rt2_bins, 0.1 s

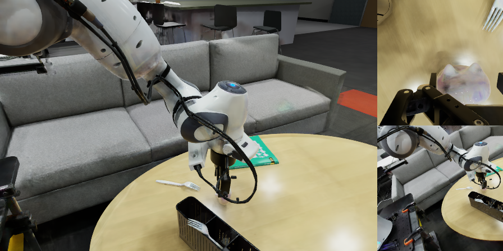R 728 79 66, 5 13 -99, 39 91 13, 80. Camera 391 -423 601, 37 80 -48, 91 -42 0

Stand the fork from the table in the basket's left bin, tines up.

0 128 128 128 128 128 128 26
